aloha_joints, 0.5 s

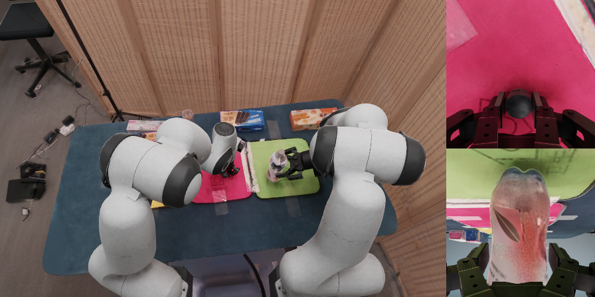R joints -2 24 -19 -133 65 98 -25, 427 -201 93, -4 91 -42, -100 -4 0, 62. L joints -25 21 -2 -136 3 156 -46, 443 17 22, -1 1 -100, -49 -87 -1, 26. Camera -92 11 1101, 52 1 -85, -1 -100 -2
[-0.442, 0.360, -0.035, -2.377, 0.052, 2.726, -0.799, 0.31, -0.029, 0.418, -0.329, -2.324, 1.128, 1.719, -0.436, 0.73]

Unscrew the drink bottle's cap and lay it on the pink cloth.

[-0.425, 0.343, -0.038, -2.400, 0.027, 2.742, -0.769, 0.65, -0.031, 0.420, -0.329, -2.322, 1.128, 1.717, -0.436, 1.00]
